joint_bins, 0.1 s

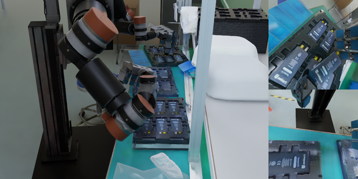R joints 134 -60 -4 101 -48 12 -74, 203 -128 95, -37 -17 -91, -52 -77 36, 138, tips -101 -34 150, -160 -196 130, -132 -216 127, -104 -234 125. L joints -110 -74 -35 102 61 -104 112, 510 454 61, -13 14 -98, 26 96 10, 81, tips -102 50 143, -128 160 144, -89 159 142, -58 168 137. Torso joints 510. Base. Camera 115 -1582 872, 8 88 -47, 100 -9 0

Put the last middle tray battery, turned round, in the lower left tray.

128 128 128 128 128 128 128 250 128 128 128 128 128 128 128 128 128 128 128 128 122 124 114 107 126 127 123 139 128 128 128 128 128 128 128 128 128 128 128 128 128 128 128 128
